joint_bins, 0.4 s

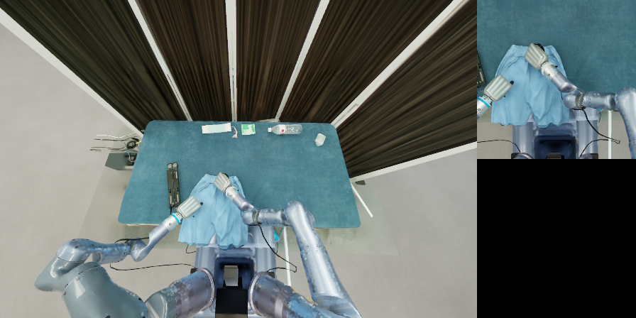R joints 73 -115 14 -68 -38 42 -77, 390 82 8, 2 0 -100, 53 85 1, 0, tips -13 99 105, -30 106 132, -33 76 90, -45 76 72, -61 78 61. L joints -25 -82 10 -89 95 60 40, 247 238 7, 2 0 -100, 64 -77 1, 0, tips -7 97 105, 9 107 133, 18 76 89, 32 78 74, 50 79 67. Camera 227 -7 858, 36 1 -93, 3 -100 0

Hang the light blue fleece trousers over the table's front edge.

126 126 118 106 135 153 120 0 128 128 128 128 128 128 128 128 128 128 128 128 128 128 128 142 126 135 123 135 136 140 0 128 128 128 128 128 128 128 128 128 128 128 128 128 128 128
